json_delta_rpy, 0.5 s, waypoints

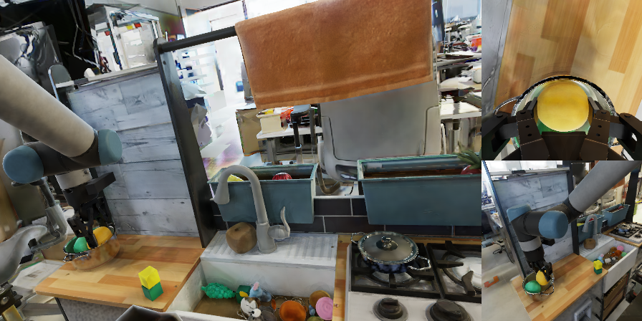R 658 396 67, -2 -7 -100, -96 -29 4, 54. Camera 179 -294 428, 86 41 -30, 37 -91 -19

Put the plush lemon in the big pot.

{"arm": {"position": {"x": 0.0, "y": 0.0, "z": 6.0}, "rotation": {"roll": -0.2, "pitch": 0.0, "yaw": 0.0}, "grip": 0.82}}
